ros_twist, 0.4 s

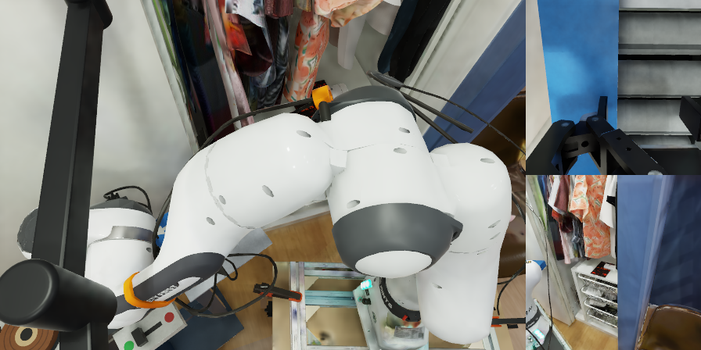R 629 -3 163, 0 0 -100, -61 79 0, 68. Camera 322 146 968, 1 -45 -89, -100 -2 0

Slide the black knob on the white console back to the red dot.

twist: {linear: {x: -0.009, y: 0.028, z: 0.076}, angular: {x: 0.00, y: 0.00, z: 0.00}}
gripper: {position: 0.068}
